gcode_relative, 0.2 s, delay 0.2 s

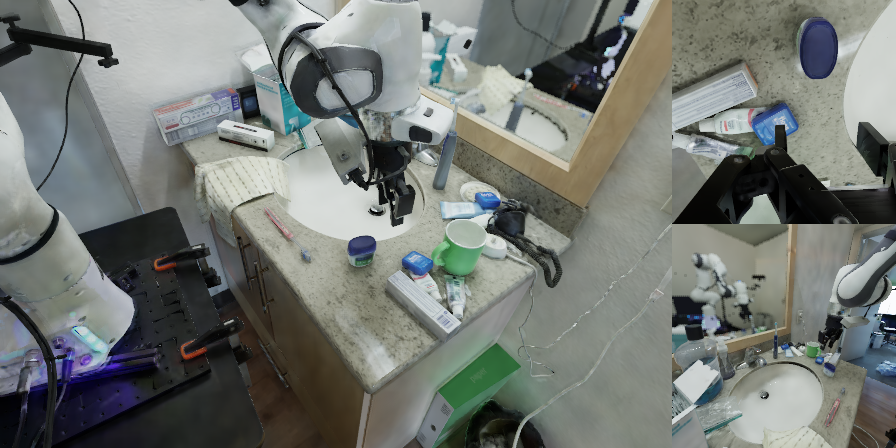R 524 -124 134, 13 -5 -99, 24 97 -2, 56. Camera 177 -518 597, 37 62 -70, 87 -50 1

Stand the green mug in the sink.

G91 G1 X44.6 Y-15.8 Z-1.2 A-0.1 B0.2 C-2.2 S39.8
